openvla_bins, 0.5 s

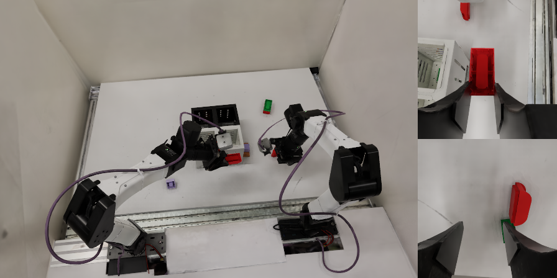R 303 73 1000, -23 56 79, -21 -83 52, 53. L 57 69 891, 88 8 47, 20 84 -51, 31. Camera 966, -2 -53 -85

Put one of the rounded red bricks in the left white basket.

128 128 128 128 128 128 159 101 83 127 107 99 162 60
